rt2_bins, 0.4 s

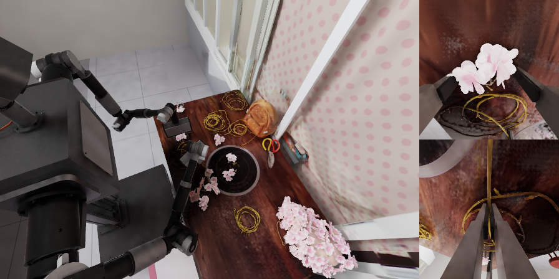R 422 10 26, 13 23 -96, -91 -35 -21, 2. L 391 179 15, 6 -2 -100, 99 -10 6, 69. Camera 315 -433 971, 21 48 -85, 92 -40 0

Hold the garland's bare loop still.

0 129 127 128 127 128 129 255 128 124 132 126 126 127 23
